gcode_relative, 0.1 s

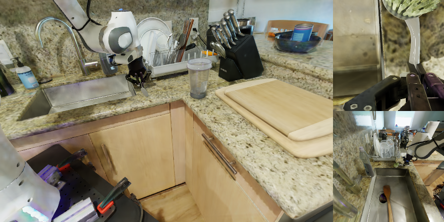R 592 132 173, 17 5 -98, 77 -62 10, 7. Camera 44 -436 522, 66 51 -55, 57 -82 -7

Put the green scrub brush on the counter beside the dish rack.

G91 G1 X0.1 Y-0.1 Z1.6 A0.0 B0.0 C0.0 S32.1
